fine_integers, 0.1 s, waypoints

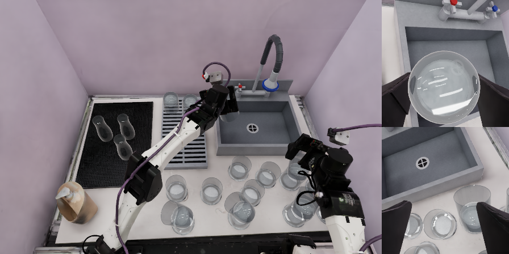R 290 -345 261, 91 -19 -37, -28 -94 -20, 85. L 521 -103 233, 84 -35 -40, -17 -89 42, 72. Camera -85 46 934, 57 -1 -82, 0 -100 1
29040,-34486,26063,-25336,5483,-17616,8475,52101,-10283,23281,22974,978,13603,7217

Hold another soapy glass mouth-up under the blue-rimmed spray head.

26759,-35671,20912,-28065,4498,-17570,8474,53275,-2391,22458,24736,368,15906,3081
